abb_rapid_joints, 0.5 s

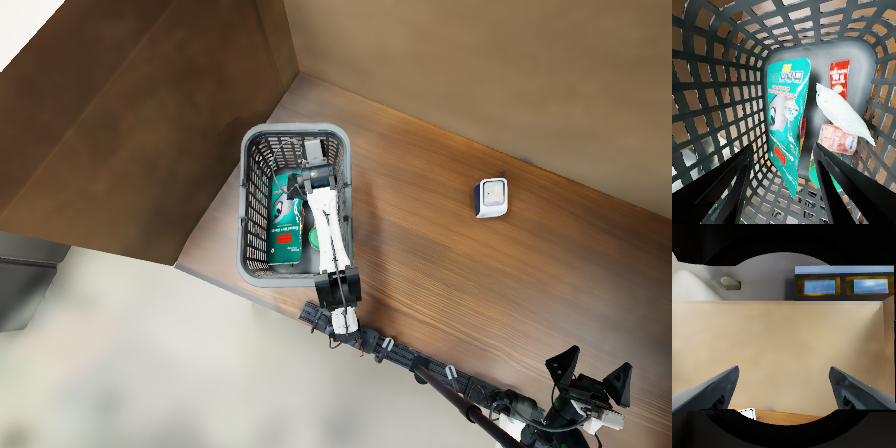R joints 2 4 20 14 -4 0, 188 -232 410, 86 9 50, 9 -100 4, 103. L joints 34 113 107 -74 -20 14, 308 531 197, -4 38 -92, 36 -86 -37, 62. Camera 92 328 1199, 17 7 -98, 41 -91 0
T_ROB_R: MoveAbsJ [1.8,3.7,19.5,14.2,-3.9,0.4], vmax, fine, tool0;
T_ROB_R: g_MoveTo 102.8;
T_ROB_L: MoveAbsJ [34.4,112.5,107.2,-74.4,-20.2,13.8], vmax, fine, tool0;
T_ROB_L: g_MoveTo 62.0;

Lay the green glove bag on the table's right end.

T_ROB_R: MoveAbsJ [3.3,4.8,23.1,16.3,-1.3,-1.0], vmax, fine, tool0;
T_ROB_L: MoveAbsJ [32.6,117.0,108.1,-74.2,-24.4,10.7], vmax, fine, tool0;
T_ROB_L: g_MoveTo 55.6;
